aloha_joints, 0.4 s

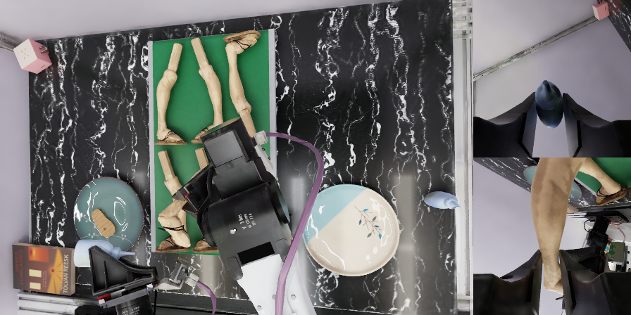R joints 22 126 126 -75 -39 80, 378 -6 230, -4 67 -74, -80 -46 -38, 20. L joints -63 80 46 -4 -78 77, 279 150 247, 94 30 -13, -24 36 -90, 29. Camera 453 -198 705, -1 20 -98, -1 -98 -20
[-1.099, 1.396, 0.798, -0.069, -1.355, 1.350, 0.34, 0.384, 2.192, 2.202, -1.305, -0.679, 1.405, 0.23]

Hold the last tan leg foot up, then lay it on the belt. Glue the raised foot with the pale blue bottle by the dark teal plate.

[-0.973, 1.260, 0.554, 0.499, -1.319, 1.467, 0.00, 0.384, 2.192, 2.202, -1.305, -0.679, 1.405, 0.00]
